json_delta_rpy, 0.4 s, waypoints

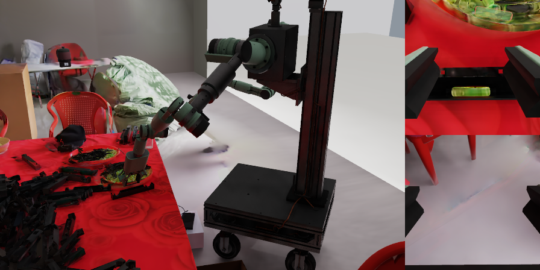R 735 -432 97, 75 0 -66, 1 -100 1, 75. L 525 535 49, 41 -27 -87, -56 -83 0, 51. Base. Camera -423 1925 874, 37 -86 -34, -92 -40 0

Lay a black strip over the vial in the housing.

{"right": {"position": {"x": -0.1, "y": 0.0, "z": 0.0}, "rotation": {"roll": 0.0, "pitch": 0.1, "yaw": 0.0}}, "left": {"position": {"x": -12.9, "y": 10.1, "z": -7.7}, "rotation": {"roll": 0.1, "pitch": 0.0, "yaw": -0.8}, "grip": 0.63}}
